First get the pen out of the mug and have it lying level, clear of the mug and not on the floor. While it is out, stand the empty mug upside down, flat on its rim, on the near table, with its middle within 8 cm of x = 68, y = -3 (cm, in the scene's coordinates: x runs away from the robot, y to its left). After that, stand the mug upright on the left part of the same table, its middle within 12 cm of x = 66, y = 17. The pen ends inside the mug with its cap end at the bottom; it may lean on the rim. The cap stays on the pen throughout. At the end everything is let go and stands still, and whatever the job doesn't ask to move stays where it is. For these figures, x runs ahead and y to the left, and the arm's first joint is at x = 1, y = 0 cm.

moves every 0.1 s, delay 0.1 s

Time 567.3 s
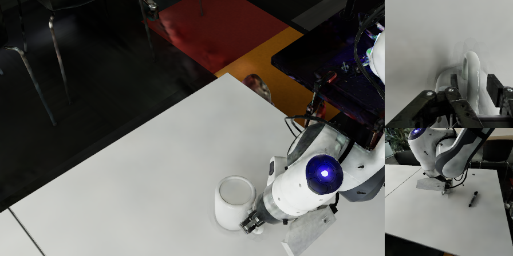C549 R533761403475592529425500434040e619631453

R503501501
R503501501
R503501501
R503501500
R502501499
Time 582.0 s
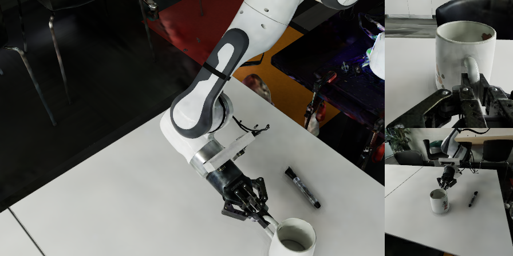C549 R543755398566526430427501431014e569652493

R500497500
R500497500
R500497500
R500497500
R500498500
R499498500
R499498500
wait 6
R500499499500500500524
R500499499500500500524
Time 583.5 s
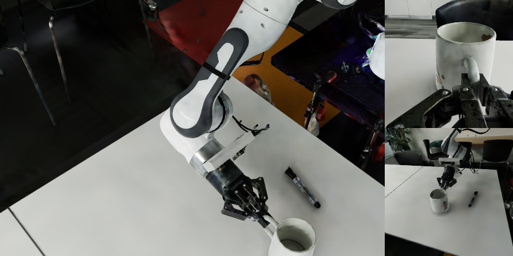C549 R543755398566526430427501431014e569652493

R500499499500500500524
R500500501500500500514
R500502502500500500505
R501502502
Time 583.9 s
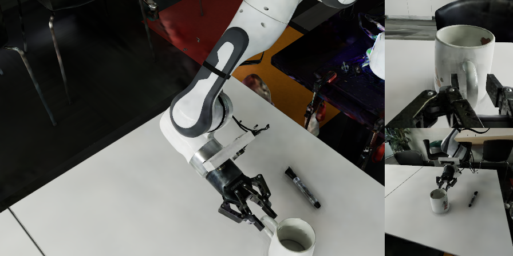C549 R543754397566525430427500431038e569652493

R501502501
R501502501
hold
hold
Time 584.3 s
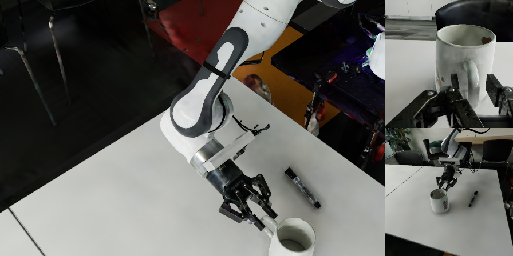C549 R543754398566525430427500431038e569652494

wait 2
R490493511501500501500
R481485522
R480481528505501505500
R485478531509501508500
R505484526518501514500
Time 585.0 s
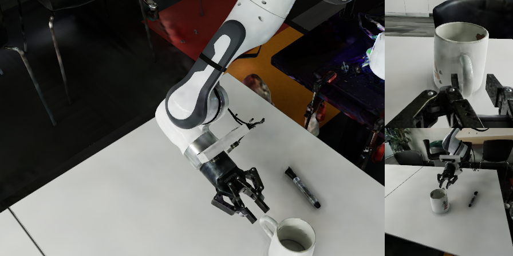C549 R537751404564529428425499433038e570646495

R522491520525501521500
R539498514532501526500
R550500512537501529500
R555500514539502530500
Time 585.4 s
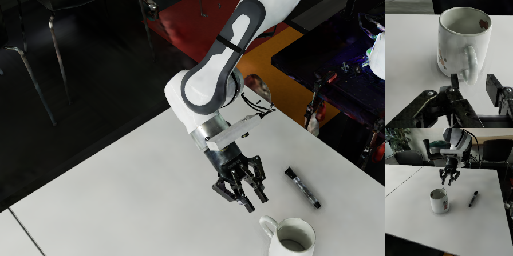C549 R543752406549563440423499436038e582625490

R555499517540503530500
R551497519539504530500
R547497518539505529500
R544497515538506529500
